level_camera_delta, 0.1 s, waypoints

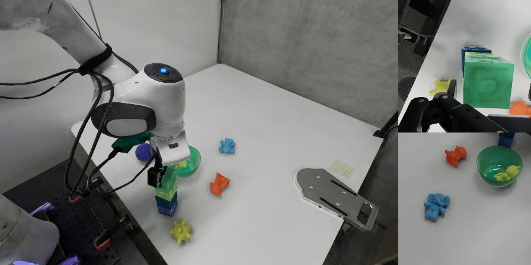R -98 499 355, -10 99 6, 36 -2 93, 88. Camera 706, 0 68 73, 100 -1 0

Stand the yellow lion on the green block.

R499446549507496502499
